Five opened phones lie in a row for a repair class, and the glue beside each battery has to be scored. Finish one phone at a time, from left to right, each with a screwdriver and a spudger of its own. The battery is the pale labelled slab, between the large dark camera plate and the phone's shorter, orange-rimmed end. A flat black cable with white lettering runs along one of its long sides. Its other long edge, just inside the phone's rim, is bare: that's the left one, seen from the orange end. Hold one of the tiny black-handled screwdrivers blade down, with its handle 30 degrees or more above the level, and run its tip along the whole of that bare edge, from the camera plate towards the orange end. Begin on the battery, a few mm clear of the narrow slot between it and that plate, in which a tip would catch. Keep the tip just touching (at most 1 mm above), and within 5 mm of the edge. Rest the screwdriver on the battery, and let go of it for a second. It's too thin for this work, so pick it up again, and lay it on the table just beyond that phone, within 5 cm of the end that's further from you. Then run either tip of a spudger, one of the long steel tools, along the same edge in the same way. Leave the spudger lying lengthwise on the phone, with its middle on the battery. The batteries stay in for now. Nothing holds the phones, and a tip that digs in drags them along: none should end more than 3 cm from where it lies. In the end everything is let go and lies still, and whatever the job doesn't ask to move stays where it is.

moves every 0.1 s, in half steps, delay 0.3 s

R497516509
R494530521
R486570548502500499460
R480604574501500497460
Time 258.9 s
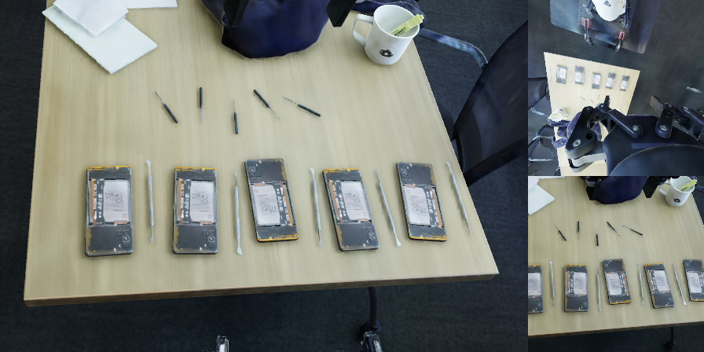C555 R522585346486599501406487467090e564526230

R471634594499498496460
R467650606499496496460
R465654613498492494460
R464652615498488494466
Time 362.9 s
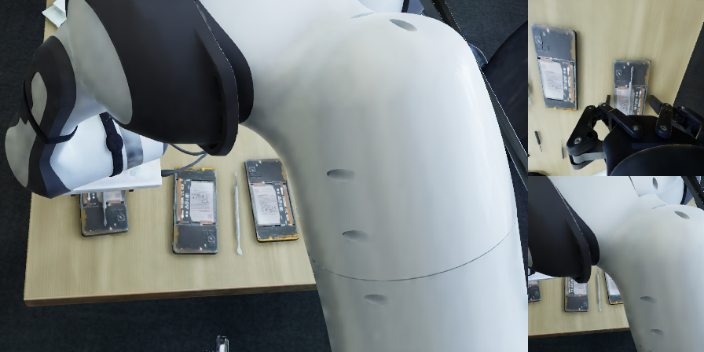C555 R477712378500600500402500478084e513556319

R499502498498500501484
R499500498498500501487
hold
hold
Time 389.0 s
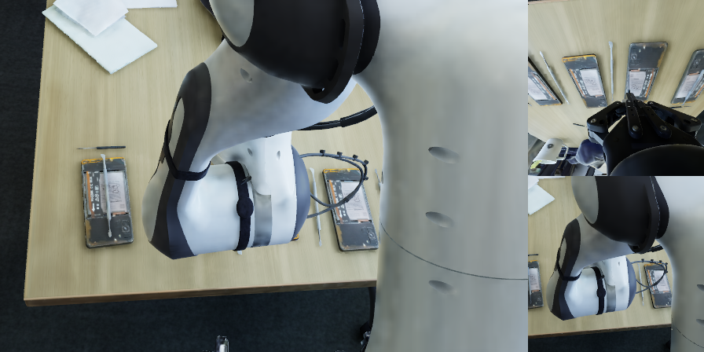C555 R521702381497595532400499493004e531546321

R501500504
R501500504
R501500504
R501500504
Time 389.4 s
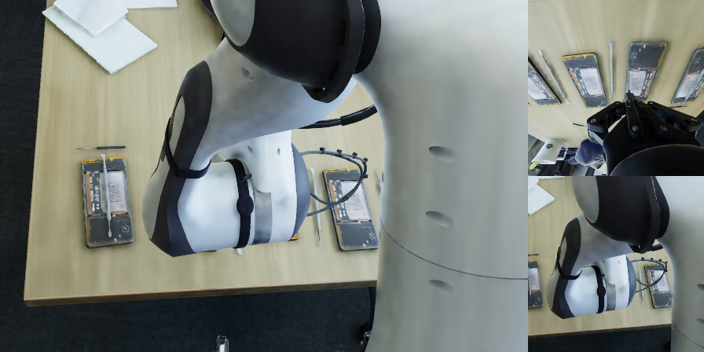C555 R521702381497595531400499493004e531546321

R501500504
R501500504
R501500504
R502500506
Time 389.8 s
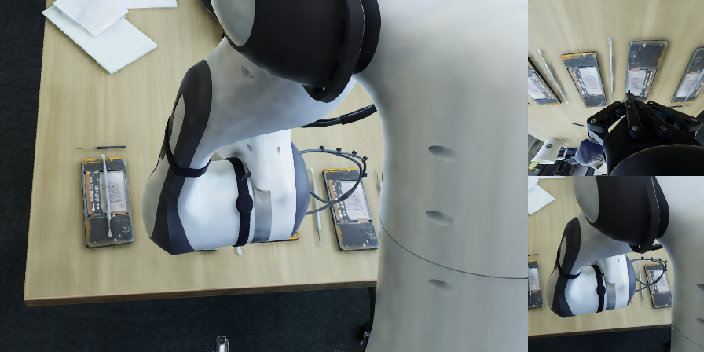C555 R521702382497595531400499493004e531546321

R503500505
R503500505
hold
hold
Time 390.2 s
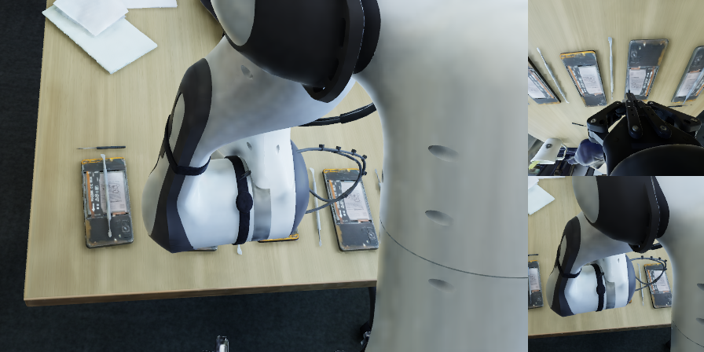C555 R521702382497595531400499493004e531546322

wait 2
R501500502
R499498503
R501498504
R501498504
R501498504
R501500504
R501500504
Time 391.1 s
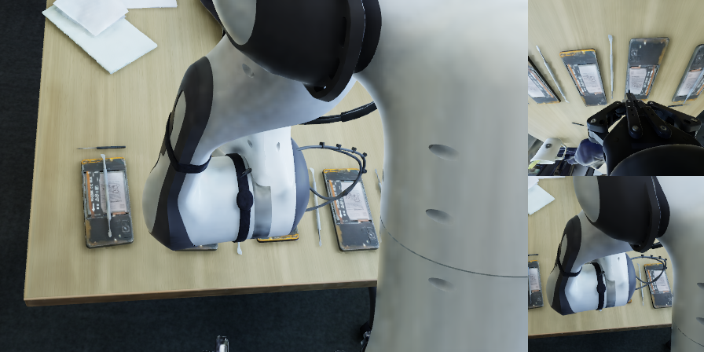C555 R521702383497595531400499493004e532546322

R502500503
R502500503
R503498505
R503498505
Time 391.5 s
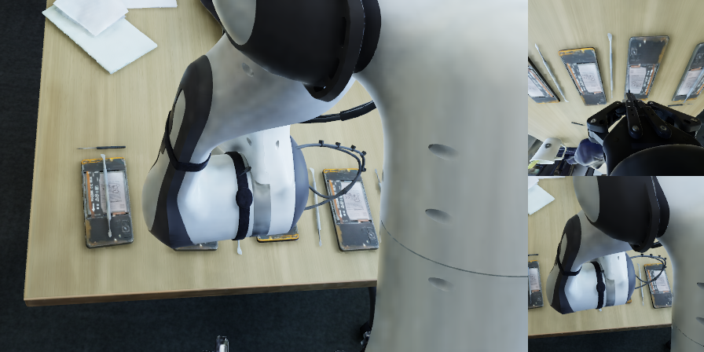C555 R521702384497595531400499493004e532546322

R503498505
R503500505
R503500505
R501500504
R501500504
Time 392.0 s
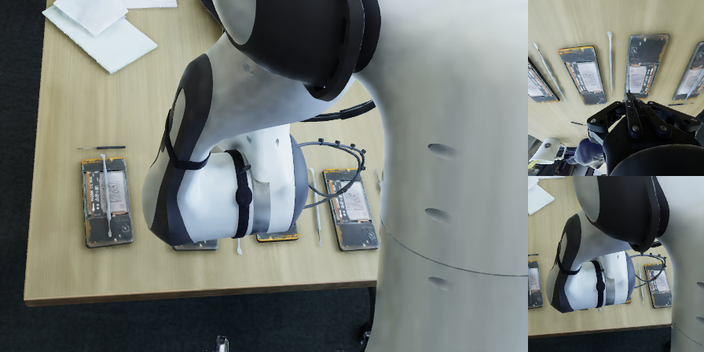C555 R521702384496595531400499493004e532546322

R501500504
R501500504
R502500503
R502500503
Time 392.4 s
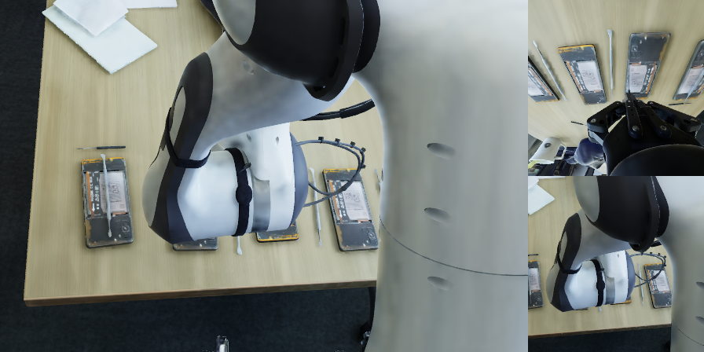C555 R521702385497595531400499493004e532546322

R502500503
R501500504
R501500504
R501500504
hold
R501500504
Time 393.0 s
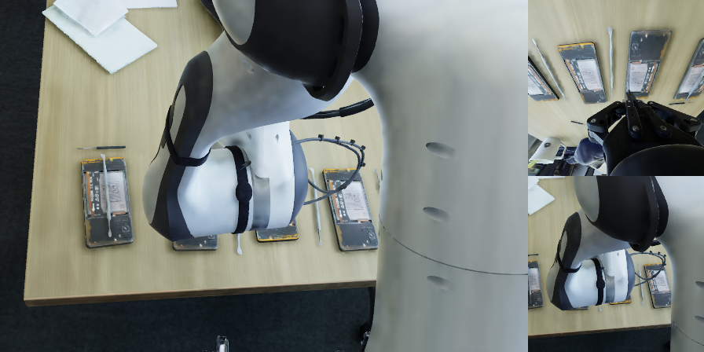C555 R521702386497595531400499493004e532547322

hold
R501500504
R499500503
R499500503
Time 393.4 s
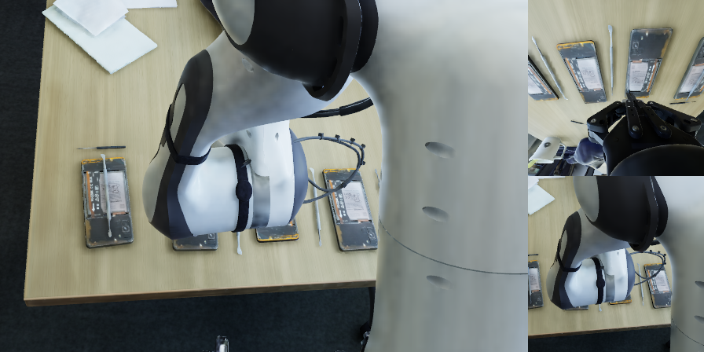C555 R521702386497595531400499493004e532547322

R499500503
R501500504
R499500506
R499500506
R499500506
hold
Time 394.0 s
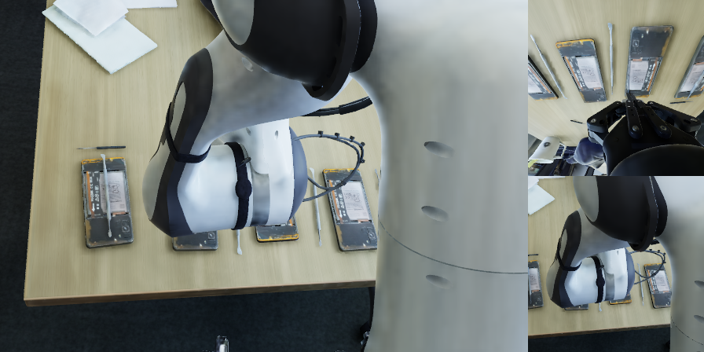C555 R521702387497595531400499493004e532547322

hold
R499500503
R499500503
R501500504
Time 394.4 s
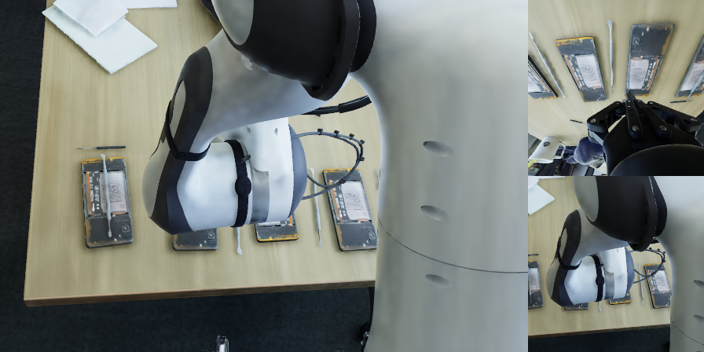C555 R521702388497595531400499493004e532547323

R501500504
R501500504
R501500504
R499500503
R498500504
hold
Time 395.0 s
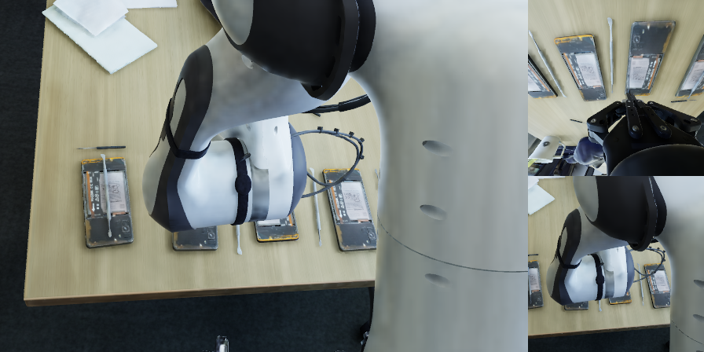C555 R521702389497595531400499493004e532547323

R498500504
R501500504
R501500504
R501500504
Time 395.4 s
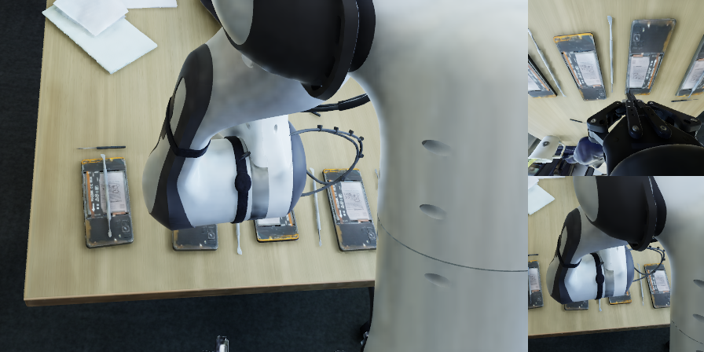C555 R521702389497595531400499493004e532547323

hold
R498500504
R498500504
R498500504
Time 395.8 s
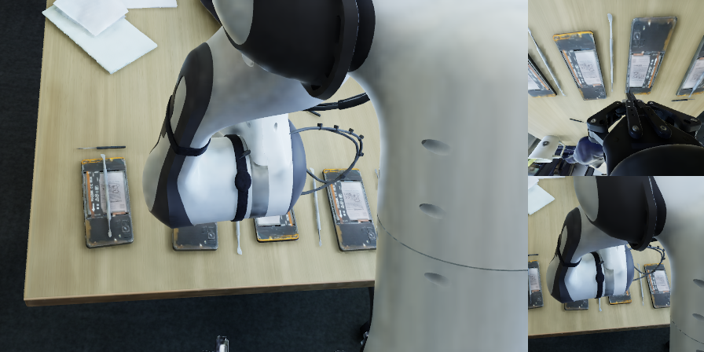C555 R521702390497595531400499493004e532547323

R499500503
R499500503
hold
hold
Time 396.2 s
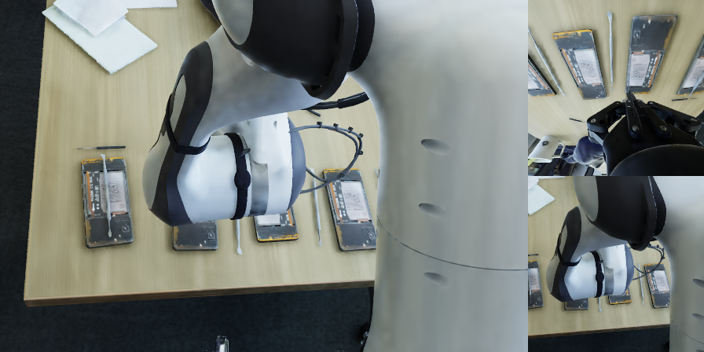C555 R520702390497595531400499493004e532547323

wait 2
R499500503
hold
R501500504
hold
R501502504
hold
R499500503
R499500503
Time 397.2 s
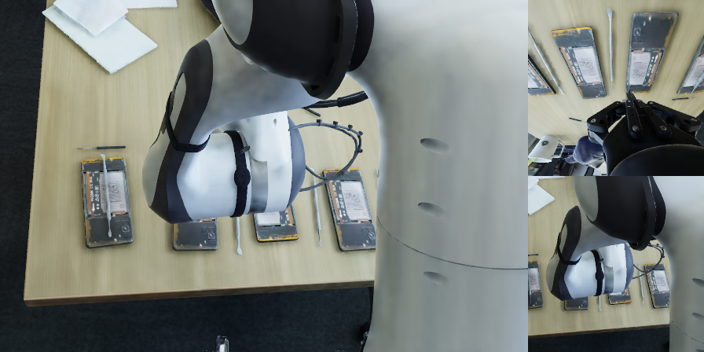C555 R520702391497595531400499493004e532548323

R498500504
R499500506
R501500504
R501500504
hold
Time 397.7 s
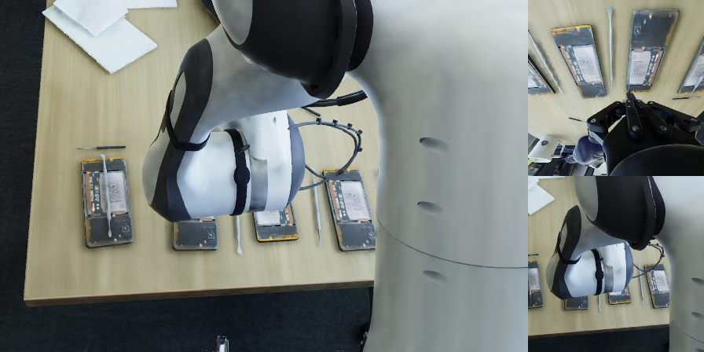C555 R520702392497595531400499493004e532548323

R499500503
R499500503
R498500504
R501500504
R501500504
R501500504
R499500503
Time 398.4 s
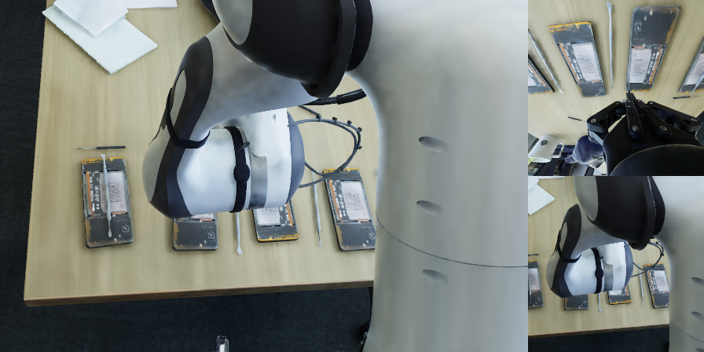C555 R520702393497595531400499493004e532548323

R498500504
R498500504
R498500504
R501500504
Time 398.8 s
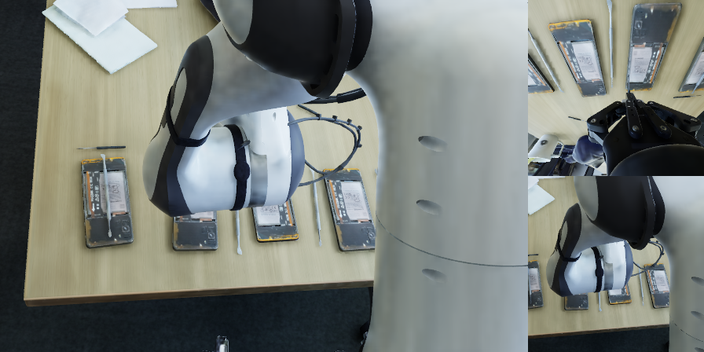C555 R520702393497595531400499493004e532548324

R501502504
hold
R499500503
R498500504
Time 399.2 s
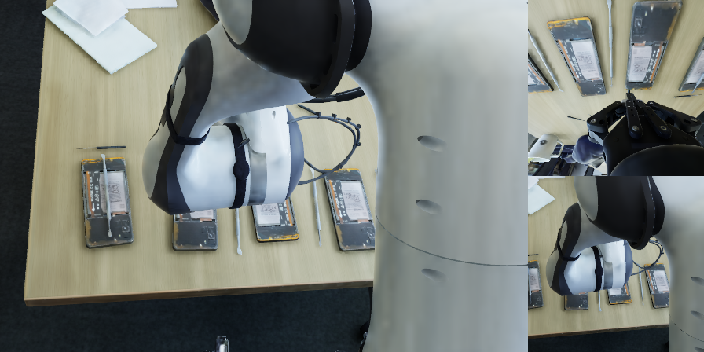C555 R520702394497595531400499493004e532548324

R498500504
R498500504
R499500503
R501500504
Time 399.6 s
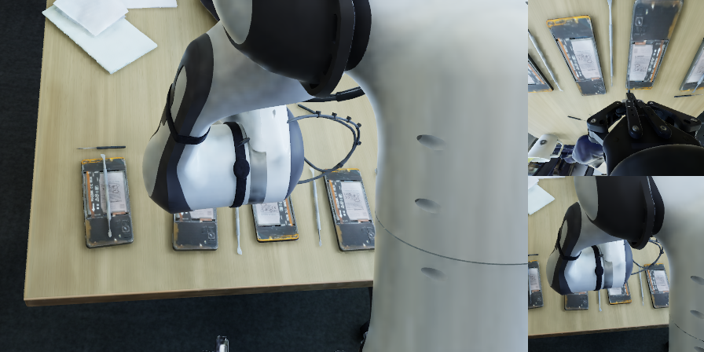C555 R520702394497595531400499493004e532548324

hold
R501500504
R499500503
R498500504
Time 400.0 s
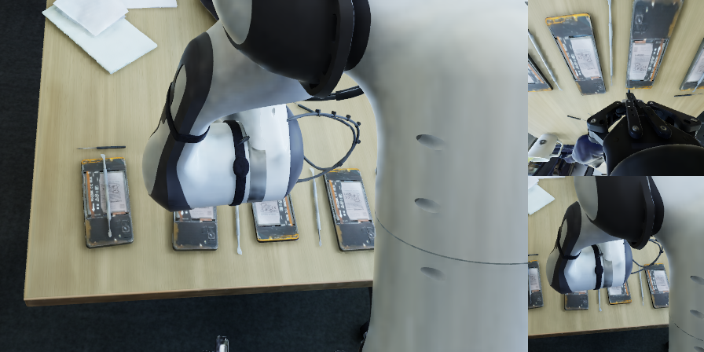C555 R520702395497595531400499493004e532549324

R498500504
R498500504
R499500503
R501502504
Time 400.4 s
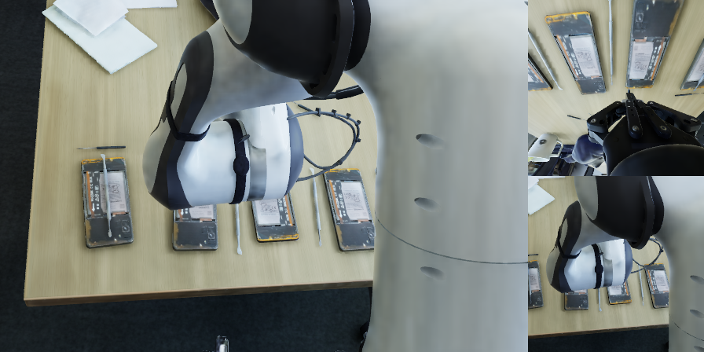C555 R520702395497595531400499493004e532549324

R501502504
R501500504
R498500504
R498500504
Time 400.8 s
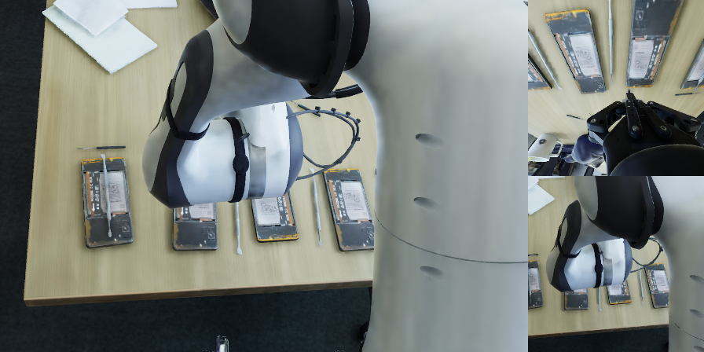C555 R520702396497595531400499493004e532549324

R498500504
hold
R499500503
R499500503
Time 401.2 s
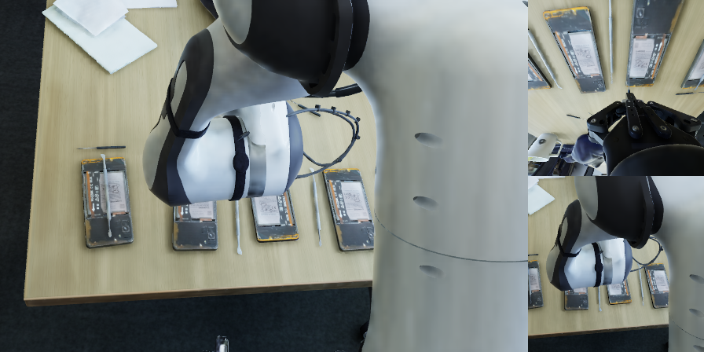C555 R520702397497595531400499493004e532549324

R501500504
R499500506
R499500506
R498500504
R499500503
R499502503
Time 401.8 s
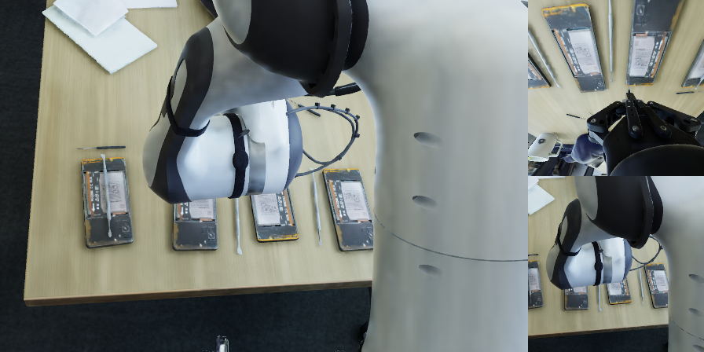C555 R520702397497595531400499493004e532549325

R499500503
R501500504
hold
hold
hold
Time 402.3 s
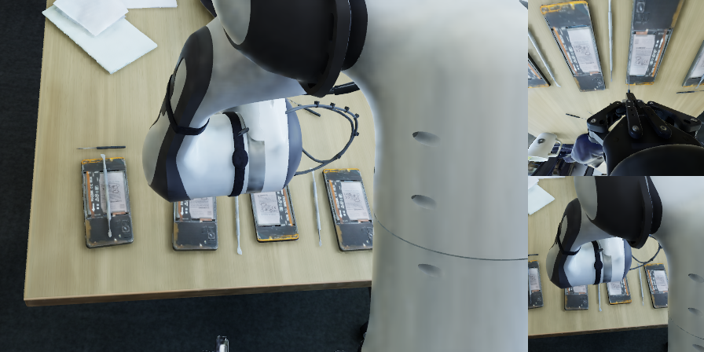C555 R520702398497595531400499493004e532549325

hold
hold
hold
hold
R500502500
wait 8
R499488496497500499496
R499476491494500499496
R494474477477500498496
R492470467464500497496
R488472457455500497496
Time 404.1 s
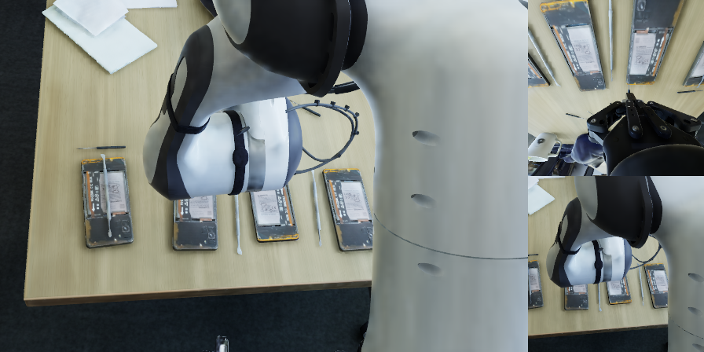C555 R520702398497595531400499493004e532549325

R488474453449500496496
R487486448446498498496
R484498448446498498496
R482512447446500498496
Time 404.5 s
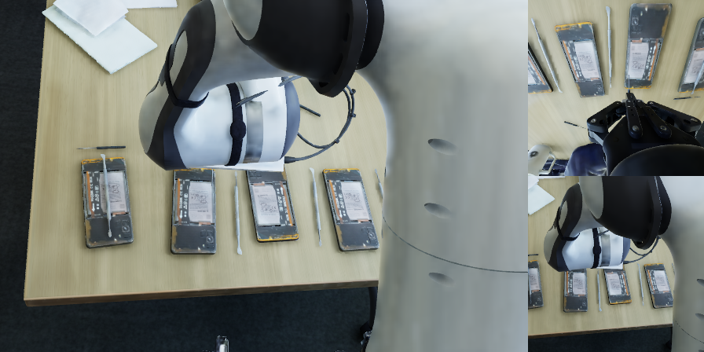C555 R519702394499599513400500493004e533547323

R478524450448500498496
R477536458463500498496
R476544468477500501496
R478536478487502502496
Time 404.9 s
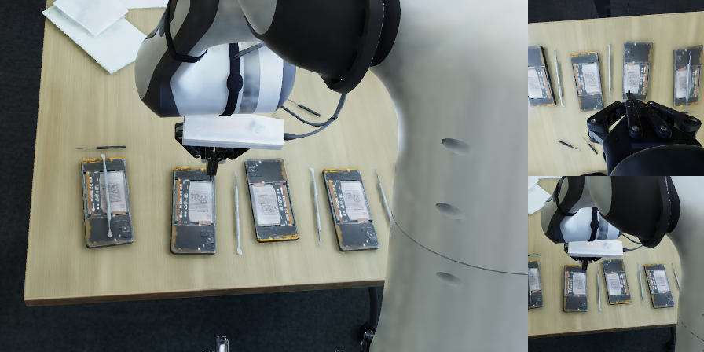C555 R519701385502599484400501492004e535546323

R481524486492502503496
R484510494
R483500497
R483496497
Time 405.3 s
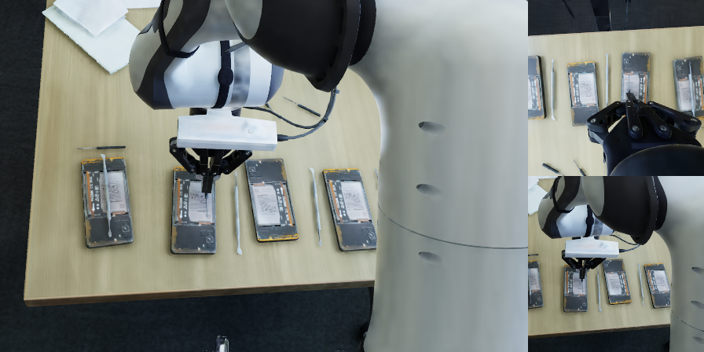C555 R518707380503596471400501491004e534551327

R483498497
R482498495
R485500496
R488502496
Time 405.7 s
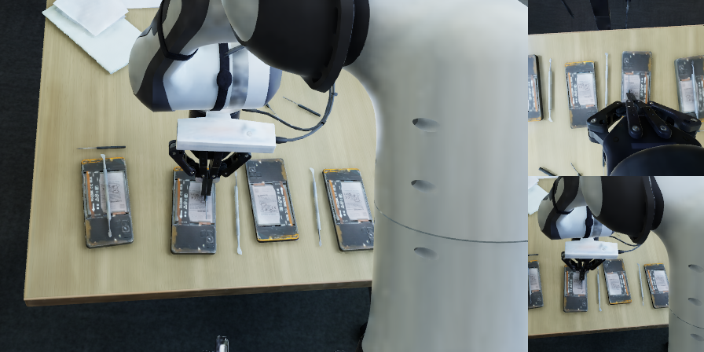C555 R518708380503596471400501491004e534552328

R489502495
R491504497
R489504498
R489504498
R488504496
R488502496
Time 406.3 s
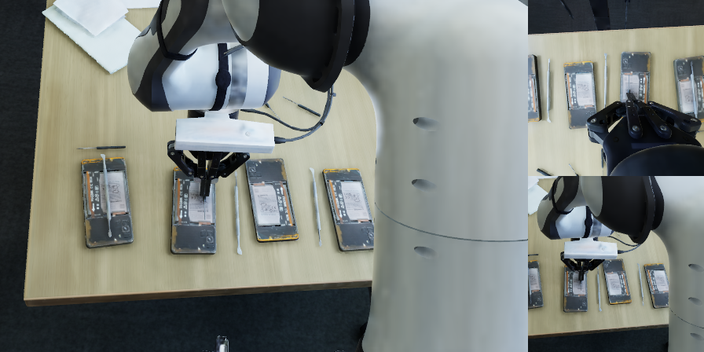C555 R517708380503595470400501491004e534553328

R486502497
R487500499
R487500499
R490500499
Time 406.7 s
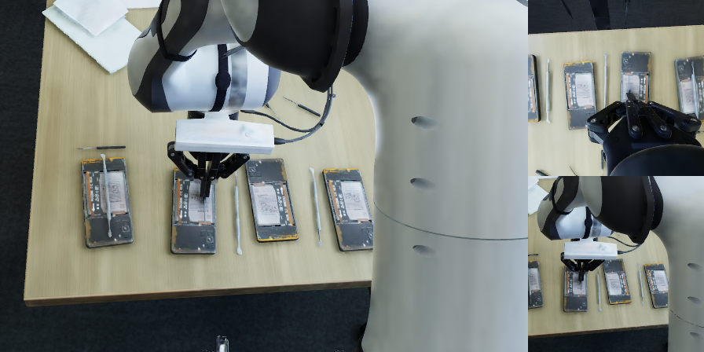C555 R517708380503595470400501491004e534553328

R494500499
hold
hold
R500500500500500500516
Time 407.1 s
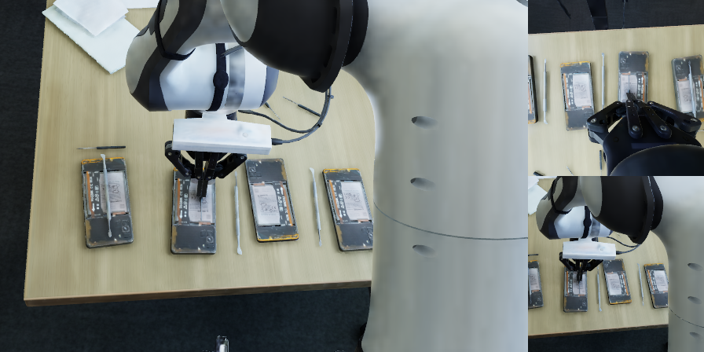C555 R516708380502595470400500492004e534553328

R500500500500500500516
R500500500500500500515
R500500500500500500505
hold
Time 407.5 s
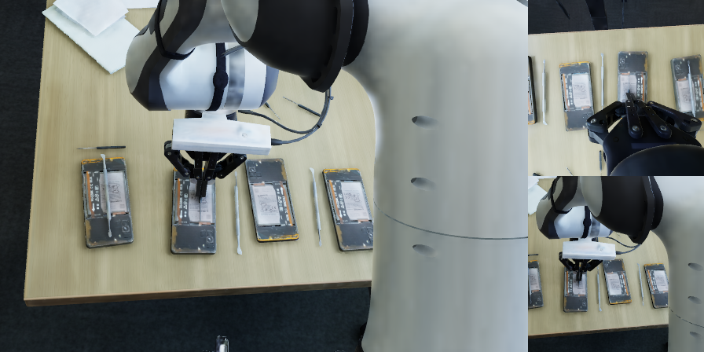C555 R516709380502595470400499493010e534553328

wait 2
R500502500
hold
R500504500
hold
R500504500
R500504500
R500504500
R498504501
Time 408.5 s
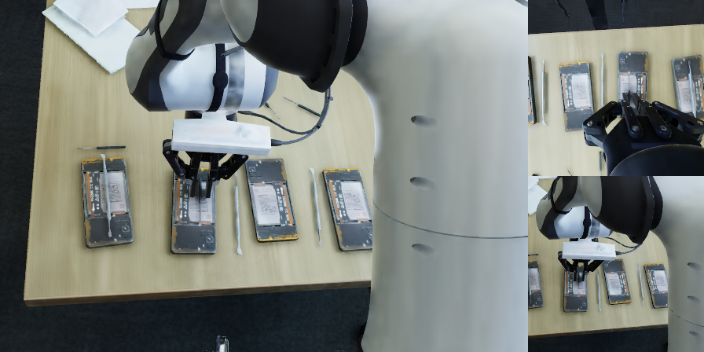C555 R516709380502595470400499493020e534553328

R498506501
R498506501
R498508501
R498508501
R498510501
R500510500
R500512500
R500512500
R500514500
R500500500
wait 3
R500500500500500500479
R500500500500500500479
R500500500500500500483
R501500497500500500494
R500500500
